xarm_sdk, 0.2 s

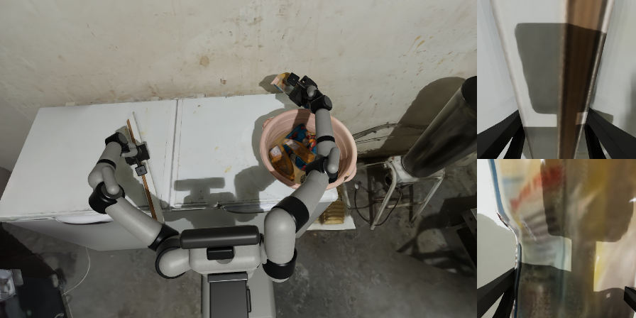R 697 -349 205, 71 29 -65, 66 -60 45, 76. L 498 413 14, 18 8 -98, -34 94 2, 49. Camera -120 -45 1073, 48 -1 -88, -7 -100 -2
right.set_servo_cartesian([696.8, -348.9, 205.4, 145.0, -37.9, 71.0])
right.set_gripper_position(716)
left.set_servo_cartesian([497.7, 413.3, 13.6, 179.0, 11.3, -160.6])
left.set_gripper_position(464)

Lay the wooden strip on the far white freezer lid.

right.set_servo_cartesian([697.2, -347.5, 205.2, 144.6, -37.8, 71.6])
right.set_gripper_position(338)
left.set_servo_cartesian([499.5, 411.2, 17.7, 179.2, 11.5, -160.4])
left.set_gripper_position(187)
